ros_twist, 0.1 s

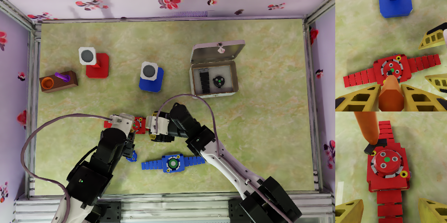R 327 78 60, 11 79 -61, 99 -14 0, 54. L 314 156 161, 52 -17 -84, -31 -95 0, 18. Camera 307 20 862, 9 0 -100, -2 -100 0

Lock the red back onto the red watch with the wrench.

right_twist: {linear: {x: -0.001, y: 0.011, z: -0.026}, angular: {x: 0.03, y: 0.00, z: 0.04}}
right_gripper: {position: 0.054}
left_twist: {linear: {x: -0.004, y: -0.001, z: -0.003}, angular: {x: -0.02, y: 0.04, z: 0.03}}
left_gripper: {position: 0.003}
